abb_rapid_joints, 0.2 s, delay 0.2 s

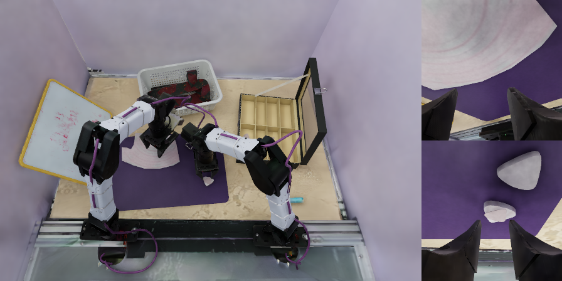R joints 49 117 84 -57 2 39, 218 -32 38, 1 -3 -100, 16 -99 3, 34. L joints -24 112 85 -64 -1 9, 302 177 74, -1 1 -100, -56 -83 0, 59. Camera -158 -18 990, 49 -2 -87, 3 -100 4
T_ROB_R: MoveAbsJ [48.7,116.7,84.1,-57.1,1.8,39.0], vmax, fine, tool0;
T_ROB_R: g_MoveTo 34.1;
T_ROB_L: MoveAbsJ [-24.1,111.7,85.3,-63.8,-0.7,9.0], vmax, fine, tool0;
T_ROB_L: g_MoveTo 58.8;

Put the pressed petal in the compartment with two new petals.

T_ROB_R: MoveAbsJ [49.0,118.2,83.3,-56.0,1.5,37.9], vmax, fine, tool0;
T_ROB_L: g_MoveTo 58.9;
